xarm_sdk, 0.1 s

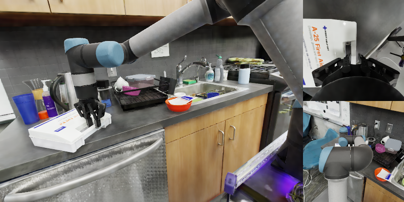R 496 518 54, 1 1 -100, -78 -63 -2, 29. Camera -72 584 287, 82 -49 -30, -53 -84 -9
arm.set_servo_cartesian([496.1, 518.4, 54.5, -179.0, 0.0, -51.0])
arm.set_gripper_position(287)

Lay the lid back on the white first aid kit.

arm.set_servo_cartesian([494.9, 518.5, 80.3, -178.3, -0.2, -51.0])
arm.set_gripper_position(286)
